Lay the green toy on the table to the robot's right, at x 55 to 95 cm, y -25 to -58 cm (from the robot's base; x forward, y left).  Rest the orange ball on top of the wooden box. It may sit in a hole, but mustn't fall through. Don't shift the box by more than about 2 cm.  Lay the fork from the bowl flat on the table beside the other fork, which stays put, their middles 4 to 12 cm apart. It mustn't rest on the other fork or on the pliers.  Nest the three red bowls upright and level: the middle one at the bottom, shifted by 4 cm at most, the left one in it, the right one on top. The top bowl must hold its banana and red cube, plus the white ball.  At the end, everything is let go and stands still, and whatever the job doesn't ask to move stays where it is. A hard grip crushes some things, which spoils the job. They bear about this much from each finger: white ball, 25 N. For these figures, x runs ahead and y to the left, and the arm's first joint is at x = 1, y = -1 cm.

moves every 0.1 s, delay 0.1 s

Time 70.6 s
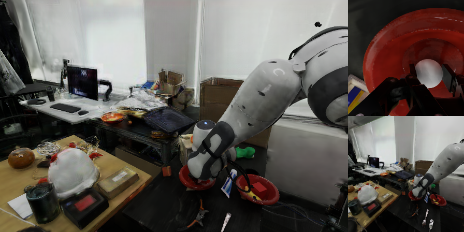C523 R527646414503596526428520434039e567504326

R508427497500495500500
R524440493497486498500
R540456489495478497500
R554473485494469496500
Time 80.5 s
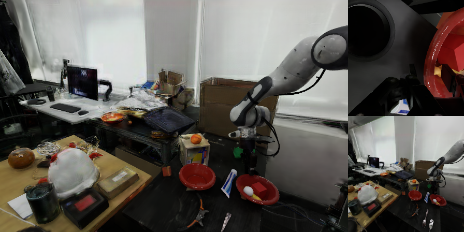C523 R590643416501587451498451413039e614497370

R500505496502499502500
R500504496503499502500
R500503497503499502461
R500503496503499502461
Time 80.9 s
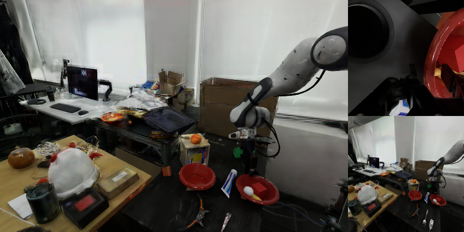C523 R590643416501587450498450413037e614497370

R499502497502499502464
R499501497502499502475
R499501498502499502485
R499501498502499502485
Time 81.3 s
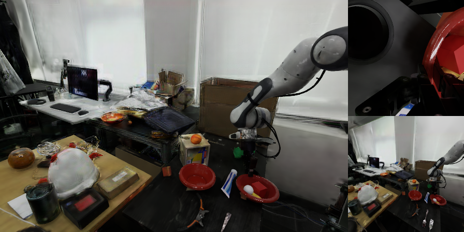C523 R591644415501587451498451413014e614497370

R499496498502499502485
R499491497
R499476497
R500462496
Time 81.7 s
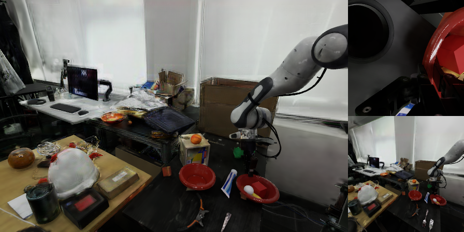C523 R590643415500588452499452412014e614495370

R500447496
R500436495500501500490
R491441494499507500490
R482449493498514499490
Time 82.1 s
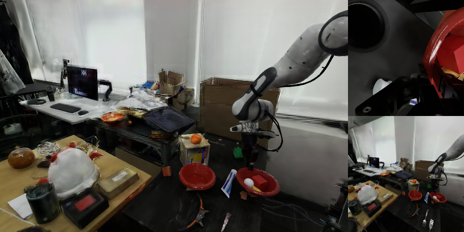C523 R589630417498589455498455411014e614486368

R467466495497524499490
R455481497497532498490
R447492500496536498490
R443498505497538498490
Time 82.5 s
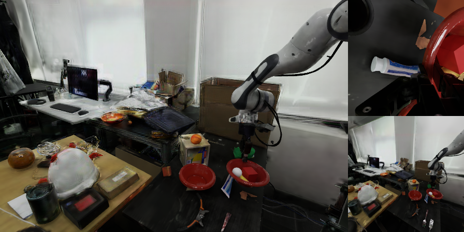C523 R579623417487588455478453414014e614480365

R440501510498539498490
R439504513499540498490
R442506513499538498490
R445507513499536499490
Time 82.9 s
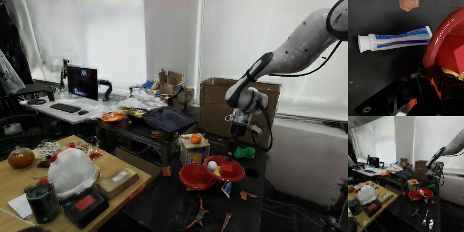C523 R561622420470588463447453430014e611480364

R454506511498530499490
R461505510498526499490
R472504509498519499490
R479503509499514500490
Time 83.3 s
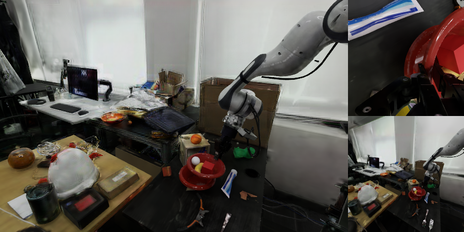C523 R548624422461588473428453449014e607482363

R486502508499509500490
R490502507499505500490
R493501506499503500490
R493501505
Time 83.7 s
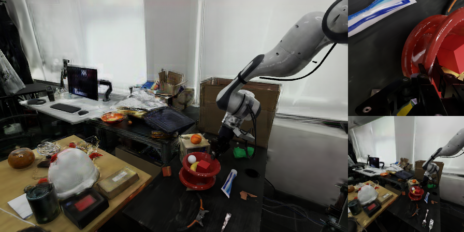C523 R545624423459588476424453455014e606482363

R493501505
R493501505
R493502505
R495502503
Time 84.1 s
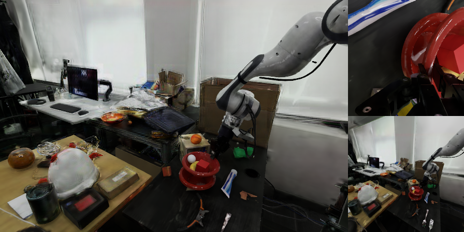C523 R544624424459588477423453456014e606483363

R497502501
hold
hold
hold
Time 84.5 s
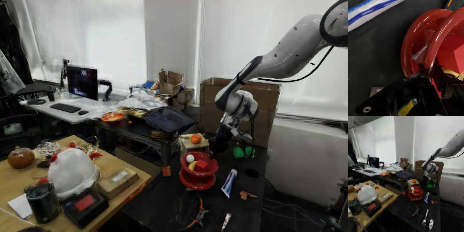C523 R543625424459588477423453457014e605484363

R501498499
R501498499
R501498498
R501498498
R502498499
R502498499
R502499500
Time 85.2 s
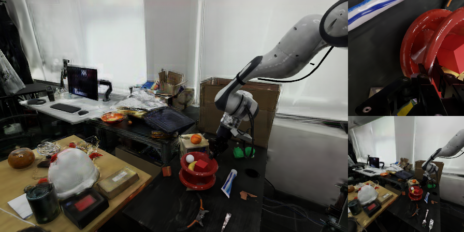C523 R543625424459588477423453457014e605484363

R502499500
R502499500
R502499500
R502499500
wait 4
R500503500
R500509501
R500519502
R500530503
R499534503
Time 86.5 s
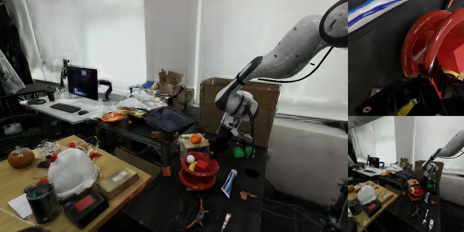C523 R544626424459588476423453457014e605485363

R498535504
R497531505
R495526507
R496519506
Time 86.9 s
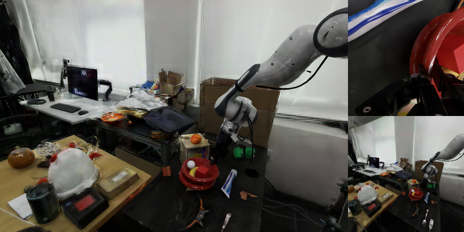C523 R545634423460588475423453458014e605490365

R497513504
R498510503
R498508503
R498508503503499501521
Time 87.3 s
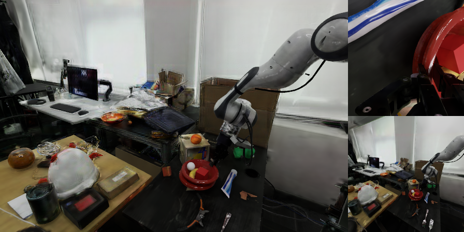C523 R545635423460588475423453458014e605492365

R498508502502500501521
R498508502502500501521
R498508502502500501512
R500503504
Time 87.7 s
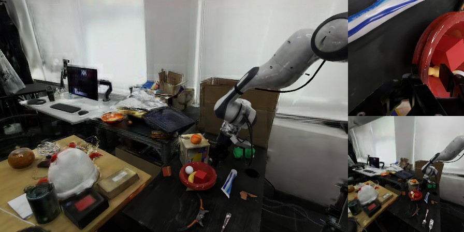C523 R545635423460588475423452458034e605492365

R503498505
R506483507502500500500
R508469507503500499500
R499454499506500493500
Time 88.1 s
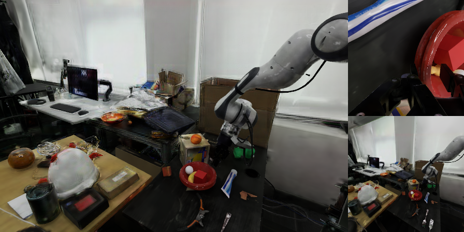C523 R545635425459588476423453457035e605491365

R493444489508500487500
R485439477510500482540
R479438469512501479540
R482446469511502480540
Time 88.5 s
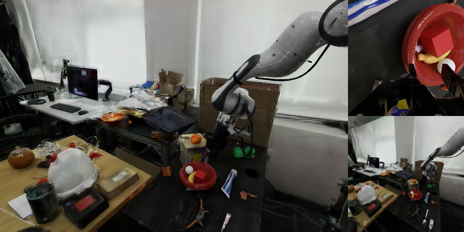C523 R539619425470594483419466452049e600481357

R488454472510503483538
R499467481507503487528
R507477488505503491519
R513486494503503494509
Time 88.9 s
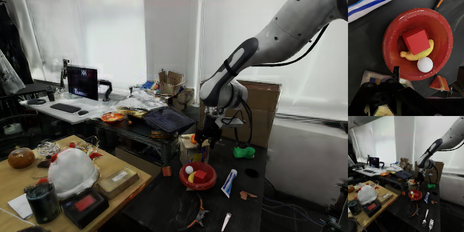C523 R532609418483598490416480449083e592472346

R514491497502503496500
R513493497501503497500
R510493497501503498500
R507493496501503498500
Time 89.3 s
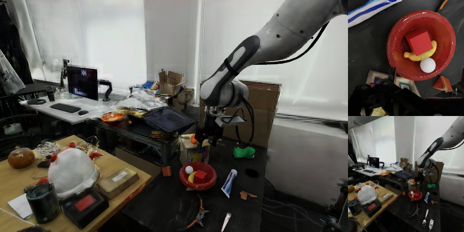C523 R534608418486599491415483450087e591470344

R506493495501502498500
R505493496
R503494496
R502497498
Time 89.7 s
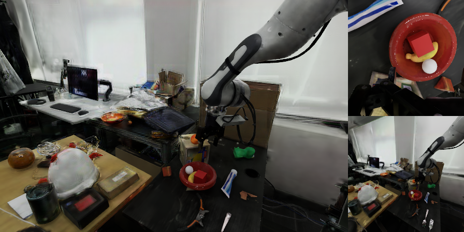C523 R535607417487599492414485451087e591469343

hold
hold
R500502502
R499502502
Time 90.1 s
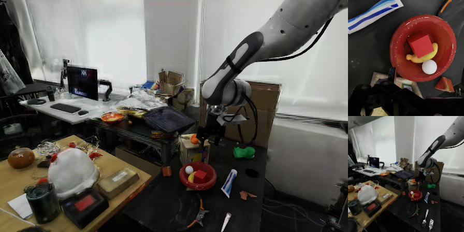C523 R536606417488599492414485451087e591468342

R499501502
R498501502
R498501502
R498501502
R498501502
R498501502
R498501502
R498501502
R499501501
R499502501
R499502501
R499502501
R500502501
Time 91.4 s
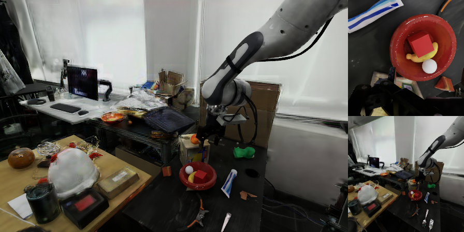C523 R535606417487599493414485451087e591468342

hold
hold
hold
hold
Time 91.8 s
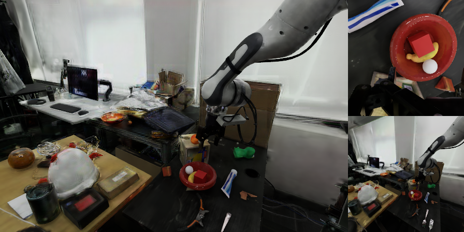C523 R535606417488599493414486451087e591468343

hold
hold
hold
hold
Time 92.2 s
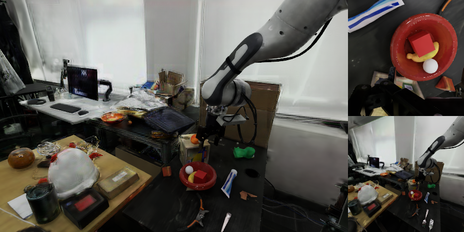C523 R535606418488599493414486451087e591468343

hold
hold
hold
hold
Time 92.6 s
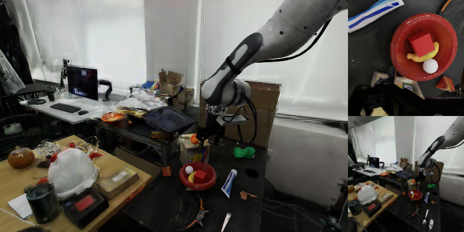C523 R535606418488599493414486451087e591468343

done
